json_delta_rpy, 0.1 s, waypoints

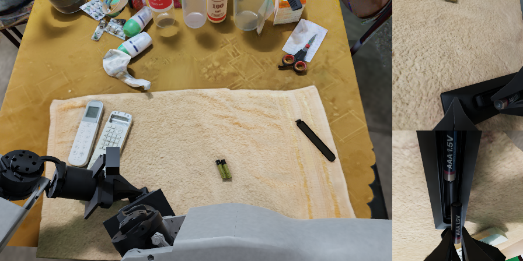R 369 174 52, 23 28 -93, -57 82 11, 10. L 408 194 27, -3 -77 -64, -92 -23 32, 0. Camera 338 41 584, 35 6 -93, 5 -100 -5

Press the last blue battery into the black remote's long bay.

{"right": {"position": {"x": -0.3, "y": -2.4, "z": -1.2}, "rotation": {"roll": -0.5, "pitch": 0.3, "yaw": 0.1}, "grip": 0.05}, "left": {"position": {"x": -2.4, "y": 0.6, "z": -7.7}, "rotation": {"roll": 0.8, "pitch": 0.1, "yaw": 0.0}}}
